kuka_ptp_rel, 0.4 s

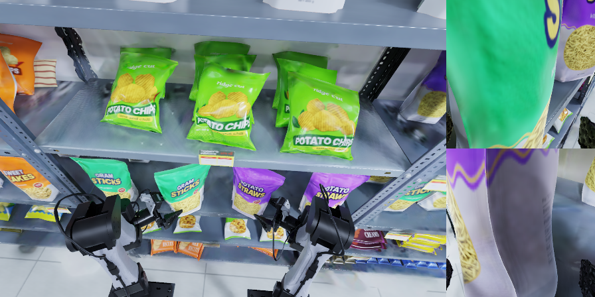R joints -23 117 24 63 -79 -27, 321 -185 53, 53 84 -12, 84 -54 -5, 94. L joints 22 103 13 69 73 16, 295 170 91, 60 -79 -9, -79 -61 7, 93. Camera -79 -20 865, 66 2 -75, 6 -100 3

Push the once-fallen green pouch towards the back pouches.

R: PTP_REL {A1 -0.97, A2 1.12, A3 3.45, A4 0.32, A5 1.13, A6 2.59}
R: GRIP(93.8)
L: PTP_REL {A1 2.79, A2 1.71, A3 4.75, A4 -2.74, A5 -0.43, A6 -0.09}
L: GRIP(93.7)
